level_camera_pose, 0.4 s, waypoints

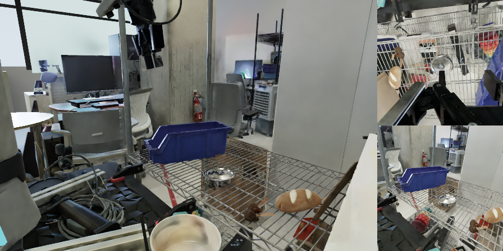R -96 -4 660, 20 98 2, -55 10 83, 54. Camera 352, 0 25 97, 100 0 0
R476499415520598502445510583054

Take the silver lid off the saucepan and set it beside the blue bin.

R496526421512599501499499600050
